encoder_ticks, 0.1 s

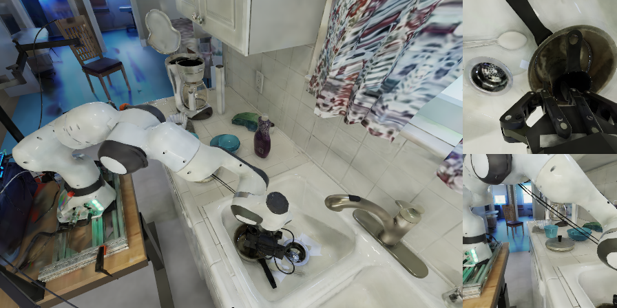R joints -44 61 8 -77 6 134 -89, 581 -409 -139, 7 18 -98, -73 68 7, 28. Camera 276 -752 739, 31 66 -68, 91 -42 0
1548,2740,2138,1176,2113,3570,1033,28

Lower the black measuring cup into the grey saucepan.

1540,2699,2141,1157,2116,3543,1033,32
